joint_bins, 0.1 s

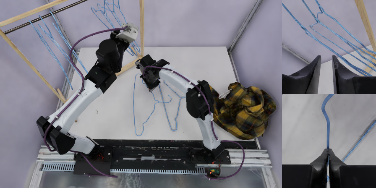R joints 39 128 112 -56 -2 3, 365 6 86, 22 24 -95, 60 -80 -6, 3. L joints -35 81 86 0 -32 36, 414 152 455, 100 -5 6, -1 -84 -54, 21. Camera -160 16 962, 49 4 -87, 3 -100 -3

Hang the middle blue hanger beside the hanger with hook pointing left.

126 125 133 126 127 140 0 122 124 122 124 127 138 76
